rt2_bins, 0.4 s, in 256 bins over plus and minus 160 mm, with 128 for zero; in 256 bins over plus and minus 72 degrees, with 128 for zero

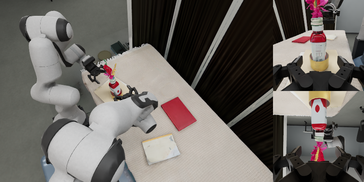R 340 161 229, -2 98 -20, -100 -3 -2, 85. L 296 373 123, 31 -93 -20, -95 -31 -4, 85. Camera 148 -352 1070, 27 46 -85, 86 -51 0

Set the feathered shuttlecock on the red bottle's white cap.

0 128 128 128 128 128 128 0 128 127 128 128 128 128 0
